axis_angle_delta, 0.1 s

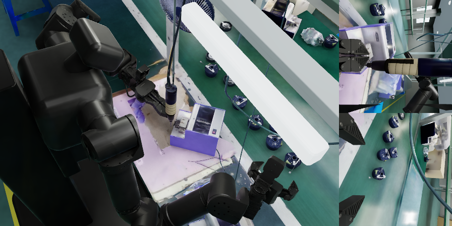R 489 -440 159, 75 32 -57, 40 -92 0, 108. L 299 -25 117, 32 -93 -19, -94 -33 0, 3. Camera -82 -717 1238, 28 51 -82, 88 -48 0

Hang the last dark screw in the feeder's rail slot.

left position: 0.5 -0.7 -0.1; rotation: -0.19 -0.33 0.92 0.2; gripper: 0.0
